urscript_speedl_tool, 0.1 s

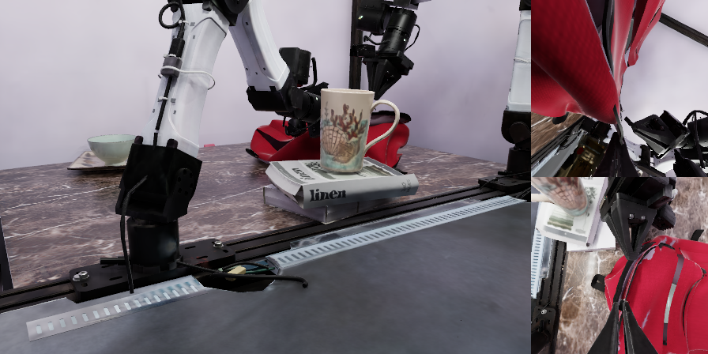R 244 87 1066, -36 89 -27, -61 -1 79, 8. L 169 132 1033, 71 25 66, -15 -86 48, 2. Camera 269, 0 25 97, 100 1 0

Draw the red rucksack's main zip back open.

speedl(in_tool([-0.007, 0.003, -0.003, 0.03, 0.02, 0.01]), a=5) # right
rq_move(255) # right
speedl(in_tool([-0.004, -0.001, 0.003, 0.00, 0.02, -0.01]), a=5) # left
rq_move(255) # left
